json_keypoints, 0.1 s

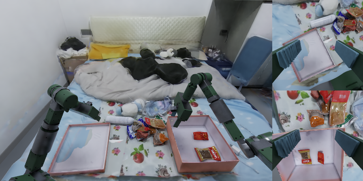R 648 -240 188, -3 19 -98, 100 -8 -4, 78. L 623 229 253, 39 -17 -90, -40 -92 0, 77. Base. Camera 136 -3 786, 80 -1 -59, -2 -100 0
{"right": {"points": [651.6, -263.1, 305.7, 599.4, -236.1, 190.0, 697.4, -244.3, 185.8]}, "left": {"points": [575.4, 249.3, 361.6, 603.1, 184.4, 253.1, 642.2, 273.1, 253.3]}, "base": [0.0, 0.0, 0.000]}

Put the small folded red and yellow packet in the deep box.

{"right": {"points": [658.2, -230.2, 328.7, 604.0, -195.6, 216.1, 699.9, -213.6, 207.1]}, "left": {"points": [575.3, 249.4, 361.6, 603.3, 184.7, 253.1, 642.2, 272.9, 253.4]}}
